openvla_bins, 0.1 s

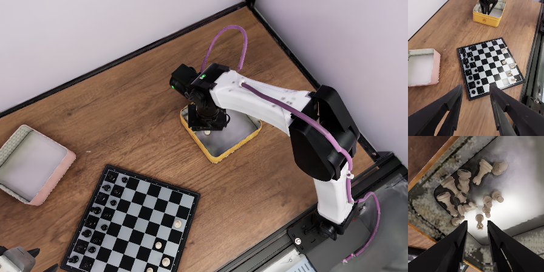R 7 -26 767, -3 33 94, 100 -2 3, 32. L -304 238 490, 37 -25 89, 83 52 -19, 43. Camera 750, 2 -34 -94

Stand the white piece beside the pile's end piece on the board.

128 128 128 128 128 128 99 128 128 128 128 128 128 129
